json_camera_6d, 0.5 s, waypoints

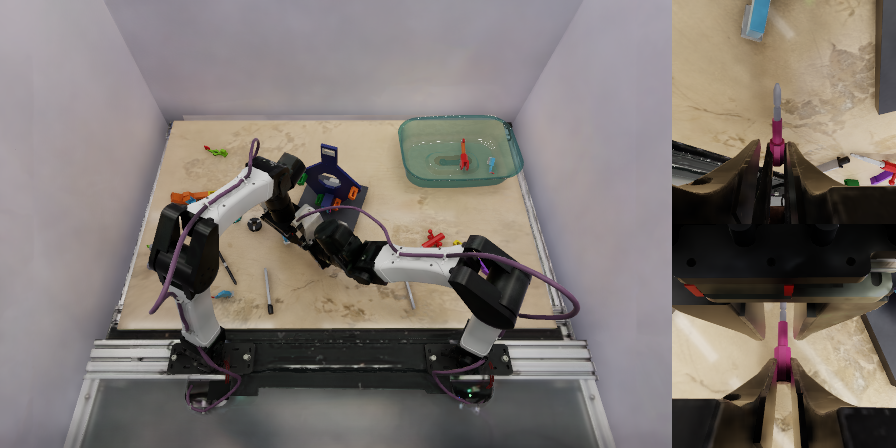R -59 61 966, -58 -21 78, 66 -68 31, 12. L -89 39 970, 12 52 84, 65 -68 33, 23. Camera 954, 0 -48 -87
{"right": {"position": [-0.059, 0.061, 0.966], "rotation": [-0.471, -0.699, -0.538, 0.660, -0.684, 0.310], "gripper": 0.012}, "left": {"position": [-0.089, 0.039, 0.970], "rotation": [-0.748, -0.511, 0.424, 0.653, -0.684, 0.326], "gripper": 0.023}}

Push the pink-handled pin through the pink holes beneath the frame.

{"right": {"position": [-0.059, 0.061, 0.966], "rotation": [-0.472, -0.699, -0.537, 0.660, -0.684, 0.310], "gripper": 0.000}, "left": {"position": [-0.088, 0.032, 0.962], "rotation": [-0.742, -0.518, 0.426, 0.658, -0.684, 0.314], "gripper": 0.023}}
